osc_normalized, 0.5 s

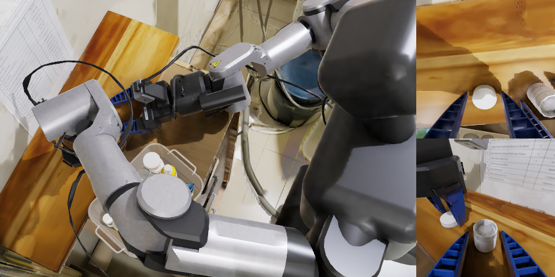R 527 63 10, 80 56 -24, 57 -82 1, 51. L 530 150 14, 13 -1 -99, -7 -100 0, 53. Camera 146 366 1112, 13 -30 -95, -91 -41 0

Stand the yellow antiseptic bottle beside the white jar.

[-0.193, -0.151, 0.085, 0.003, -0.004, 0.000, -0.02, -0.116, -0.005, 0.338, -0.021, -0.047, -0.187, 0.29]
